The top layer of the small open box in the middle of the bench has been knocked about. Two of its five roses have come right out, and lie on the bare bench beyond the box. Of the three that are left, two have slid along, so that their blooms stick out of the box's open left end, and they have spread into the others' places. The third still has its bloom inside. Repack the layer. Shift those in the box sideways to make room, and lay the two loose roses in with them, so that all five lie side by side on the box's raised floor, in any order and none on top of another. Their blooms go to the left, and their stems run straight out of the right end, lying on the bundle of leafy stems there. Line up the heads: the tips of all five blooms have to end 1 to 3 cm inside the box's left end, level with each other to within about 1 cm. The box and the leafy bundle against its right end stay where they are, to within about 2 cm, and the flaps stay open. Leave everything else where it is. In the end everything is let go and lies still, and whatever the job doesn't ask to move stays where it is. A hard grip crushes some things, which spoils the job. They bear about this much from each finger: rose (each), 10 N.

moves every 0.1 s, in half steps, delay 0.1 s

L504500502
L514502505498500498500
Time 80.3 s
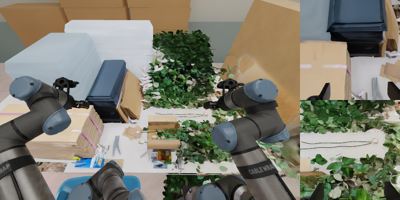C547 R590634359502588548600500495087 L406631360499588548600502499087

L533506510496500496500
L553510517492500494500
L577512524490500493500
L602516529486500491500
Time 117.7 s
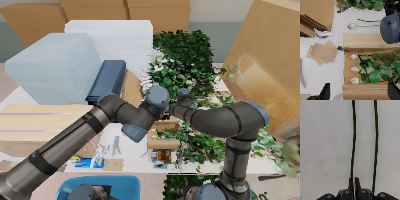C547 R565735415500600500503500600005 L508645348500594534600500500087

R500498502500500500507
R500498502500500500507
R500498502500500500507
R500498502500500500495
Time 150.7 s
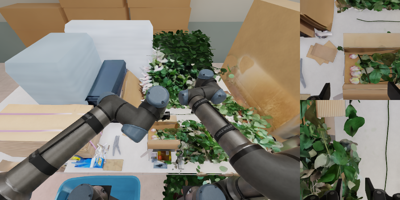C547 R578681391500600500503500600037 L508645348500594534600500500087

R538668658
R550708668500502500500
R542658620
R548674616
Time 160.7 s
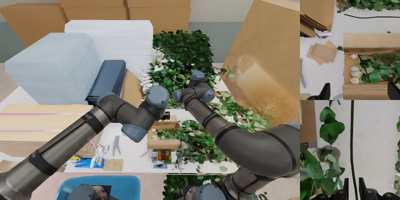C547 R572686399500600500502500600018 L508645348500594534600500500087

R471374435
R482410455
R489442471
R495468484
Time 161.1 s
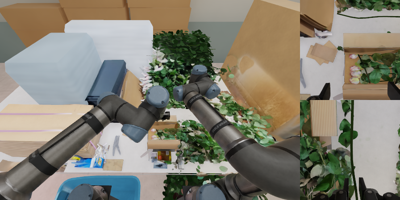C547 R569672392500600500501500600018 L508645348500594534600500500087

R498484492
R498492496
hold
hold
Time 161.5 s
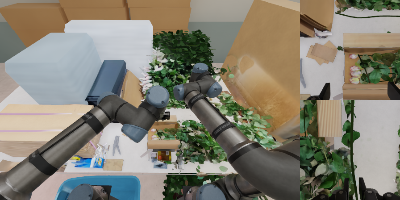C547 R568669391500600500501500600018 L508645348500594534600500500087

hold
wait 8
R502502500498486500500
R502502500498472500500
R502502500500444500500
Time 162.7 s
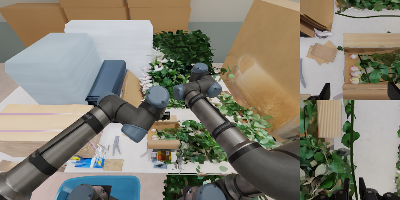C547 R568670391500600500499500600018 L508645348500594534600500500087

R500500498500418500500
R500498500500386500500
R500498500500360500500
R500498500500336500500
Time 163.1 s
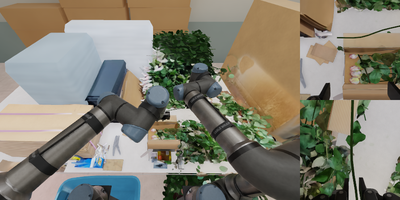C547 R568670391500600500463500593018 L508645348500594534600500500087

R500498500500322500500
R500498500500312500500
R500498500500306500500
R498498500500298500500
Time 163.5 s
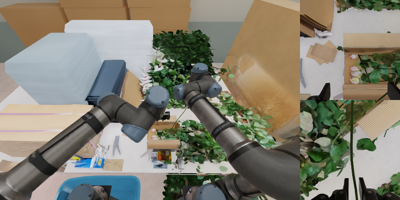C547 R568670391500600500412500548018 L508645348500594534600500500087

R498498500500292500500
R498498500500286500500
R498498500500278500500
R498498500500276500500
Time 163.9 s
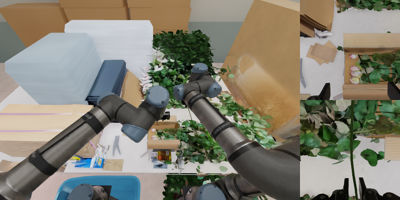C547 R568670391500600500402500480018 L508645348500594534600500500087

R500498500500272500500
R500498500500286500500
R500498500500298500500
R500498500500324500500
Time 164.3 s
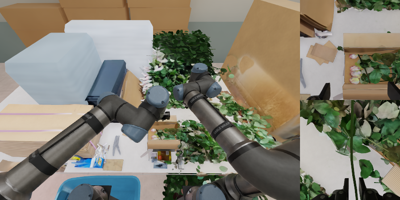C547 R568670391500600500439500421018 L508645348500594534600500500087

R500498500500352500500
R500498498500392500500
R498498498500430500500
R498498498500462500500
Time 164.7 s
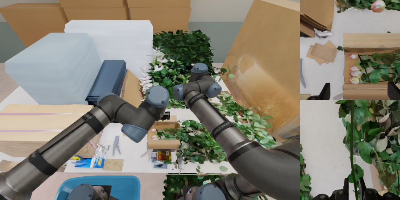C547 R568670391500600500491500400018 L508645348500594534600500500087

R498498498500482500500
R500498498500492500500
hold
hold
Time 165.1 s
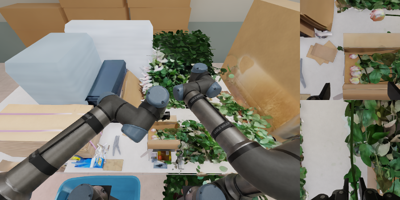C547 R568670391500600500499500400018 L508645348500594534600500500087

hold
hold
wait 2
R495516512
R484560545
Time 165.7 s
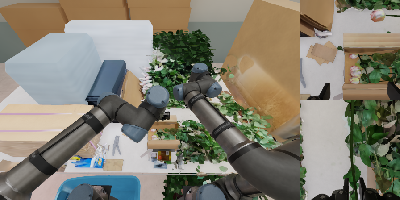C547 R568670391500600500499500400018 L508645348500594534600500500087

R472626585
R458702622
R465680606
R462730614
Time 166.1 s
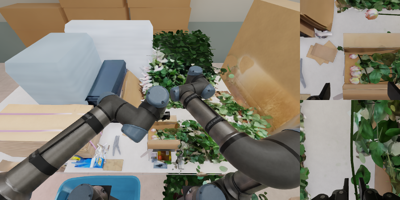C547 R565685401500600500498500400018 L508645348500594534600500500087

R461764608
R470718584
R474738573
R479724557
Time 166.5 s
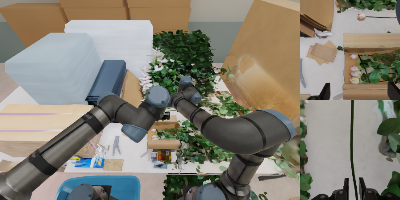C547 R561712413500600500498500400018 L508645348500594534600500500087

R484694541
R489642527
R495590514
R498550506
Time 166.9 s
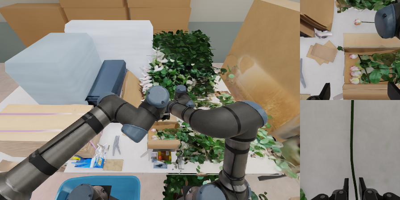C547 R559733418500600500498500400018 L508645348500594534600500500087

R498526502
R500514500
R500508500
hold
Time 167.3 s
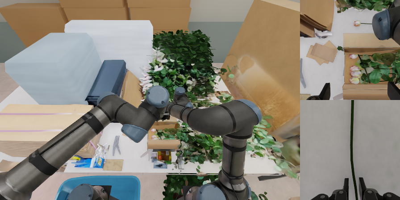C547 R559736419500600500498500400018 L508645348500594534600500500087

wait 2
R500496500
R500496500
R500496500
R500496500
R500496502
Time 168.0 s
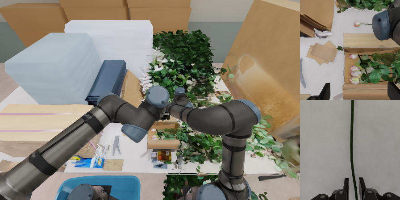C547 R559737418500600499499499400018 L508645348500594534600500500087

R500496502
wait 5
R500500502500500502509
R500500502500500502509
R500500502500500502509
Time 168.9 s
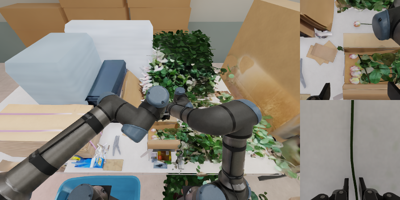C547 R559736418500600500499500400018 L508645348500594534600500500087

R500500500500500500509
hold
hold
hold
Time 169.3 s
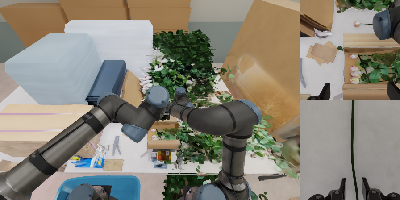C547 R559736419500600500499500400027 L508645348500594534600500500087

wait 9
R530502501
R586502500
R616504498
R604504497
R574502498
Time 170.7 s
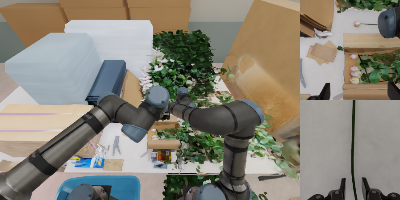C547 R568736419500600499499499400027 L508645348500594534600500500087

R542500498
R522498499
R510498500
R506498500
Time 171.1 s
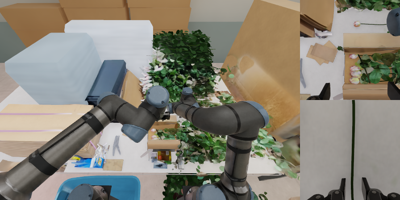C547 R573737418500600499499499400027 L508645348500594534600500500087

hold
hold
hold
hold
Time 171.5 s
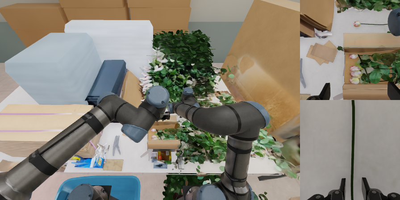C547 R573736418500600500499500400027 L508645348500594534600500500087

hold
R498500500500500500478
R498500500500500500478
R498500500500500500478
hold
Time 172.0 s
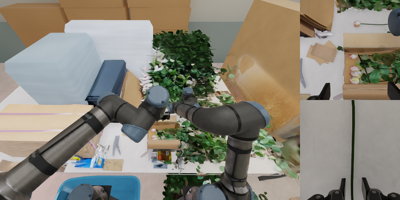C547 R573736418500600500499500400014 L508645348500594534600500500087

R498500500500498500490
hold
hold
hold
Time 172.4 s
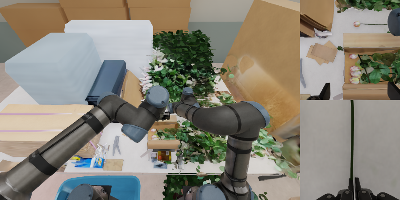C547 R573736418500600500499500400005 L508645348500594534600500500087

hold
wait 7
R502478500
R502456498
R500416490
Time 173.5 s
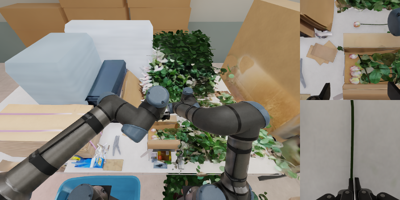C547 R573736418500600499500499400005 L508645348500594534600500500087

R497382486
R495356472
R490342458
R485336445
